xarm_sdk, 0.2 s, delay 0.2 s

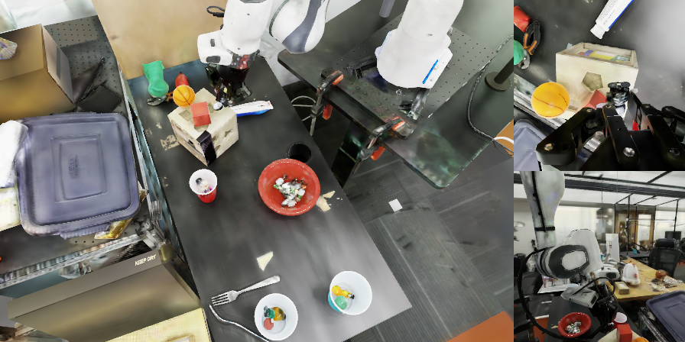R 425 -262 206, 17 -19 -97, -20 95 -22, 24. Camera 766 242 945, -31 -34 -89, -74 68 0
arm.set_servo_cartesian([425.0, -262.2, 206.3, -167.0, 7.1, -166.4])
arm.set_gripper_position(234)

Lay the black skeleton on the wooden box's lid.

arm.set_servo_cartesian([432.8, -264.7, 184.4, -167.0, 7.0, -166.4])
arm.set_gripper_position(3)
